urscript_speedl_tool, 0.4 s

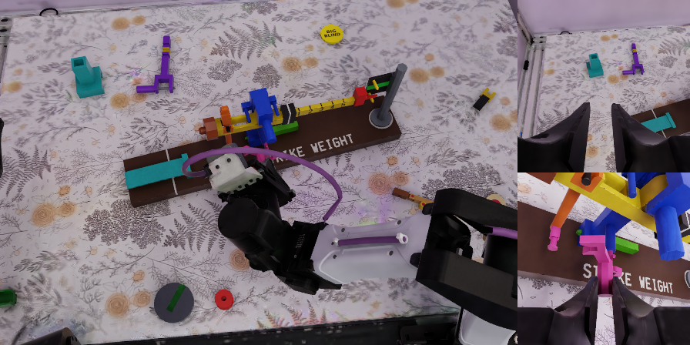R 0 720 348, -15 22 96, 82 -52 25, 14. L -328 477 286, 2 17 98, 100 0 -2, 20. Camera 813, -1 91 42, 100 1 0

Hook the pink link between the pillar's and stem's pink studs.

speedl(in_tool([0.000, 0.003, 0.003, -0.01, 0.00, 0.00]), a=5) # right
rq_move(255) # right
speedl(in_tool([-0.003, 0.000, 0.001, 0.00, -0.01, 0.00]), a=5) # left
rq_move(194) # left
